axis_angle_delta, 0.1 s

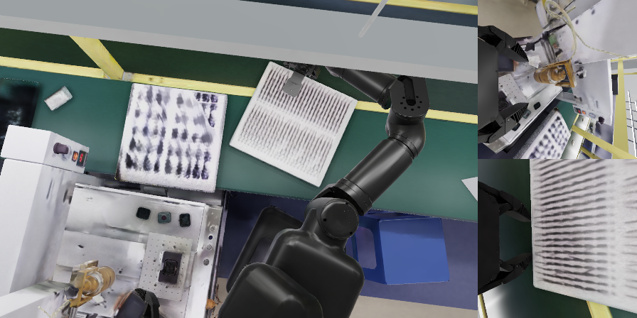R 222 -693 13, 0 -21 -98, 100 1 0, 75. L 358 211 208, 79 -17 -60, -19 -98 2, 94. Camera 193 -147 1158, 7 -14 -99, -89 -45 0

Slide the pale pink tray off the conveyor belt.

right position: -0.6 1.5 -0.1; rotation: 0.52 0.85 0.07 0.3; gripper: 7.6
